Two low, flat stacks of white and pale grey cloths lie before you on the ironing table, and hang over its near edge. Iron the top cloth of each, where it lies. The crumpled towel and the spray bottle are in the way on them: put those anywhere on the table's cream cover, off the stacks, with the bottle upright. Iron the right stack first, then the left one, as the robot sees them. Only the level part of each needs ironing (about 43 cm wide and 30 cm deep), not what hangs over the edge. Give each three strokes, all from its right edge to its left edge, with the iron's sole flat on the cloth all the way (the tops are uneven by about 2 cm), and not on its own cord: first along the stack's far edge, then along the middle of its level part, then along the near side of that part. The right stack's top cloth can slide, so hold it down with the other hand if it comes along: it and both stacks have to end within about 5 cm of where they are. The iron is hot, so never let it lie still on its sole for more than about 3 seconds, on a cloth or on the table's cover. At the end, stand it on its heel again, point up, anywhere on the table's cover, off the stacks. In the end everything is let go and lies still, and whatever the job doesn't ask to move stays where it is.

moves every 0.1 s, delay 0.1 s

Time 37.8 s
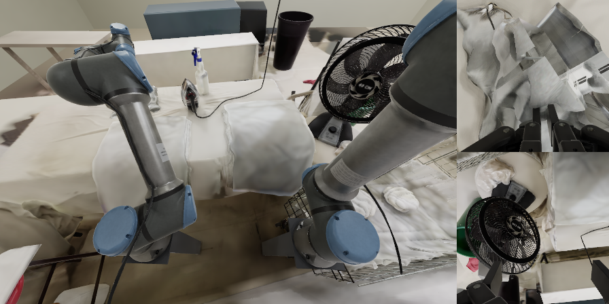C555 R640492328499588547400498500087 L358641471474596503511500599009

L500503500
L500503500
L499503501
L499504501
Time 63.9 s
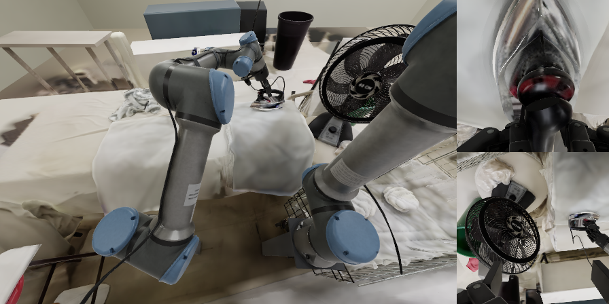C555 R640492328499588547400498500087 L562639447548588498484510598030

L482498499500503500490
L482498498
L482498498500503500490
L481498498
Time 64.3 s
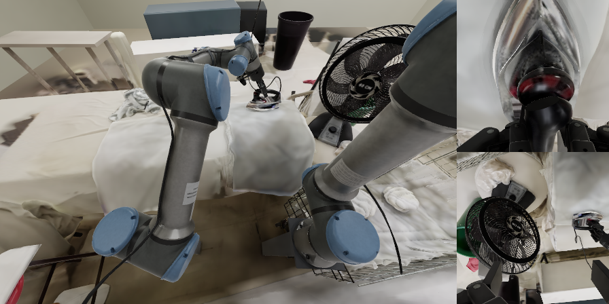C555 R640492328499588547400498500087 L556639446548588497487510599030

L487498500
L487498499500501500490
L486499499501501499490
L481499497
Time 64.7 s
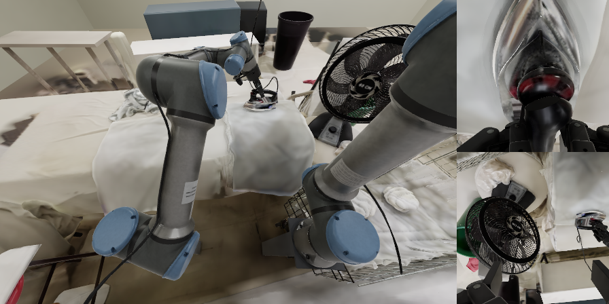C555 R640492328499588547400498500087 L552639445548588496490510599030

L482499498502500499490
L482500498
L482500498502501500490
L481500498
